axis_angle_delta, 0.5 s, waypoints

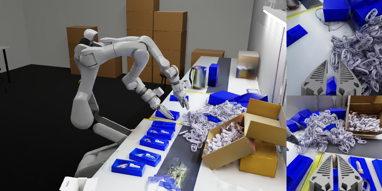R 366 -66 93, 73 -11 -67, -17 -99 -1, 17. L 492 166 67, 36 25 -90, 58 -81 0, 45. Base. Camera 269 -1696 836, -5 94 -34, 100 5 0

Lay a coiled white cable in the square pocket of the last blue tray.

right position: -1.6 0.3 -1.4; rotation: -0.31 0.95 0.05 0.7; gripper: 1.0
left position: 0.0 0.0 0.0; rotation: -0.50 0.55 0.67 0.2; gripper: 4.5
base: -0.1 -0.1 0.0
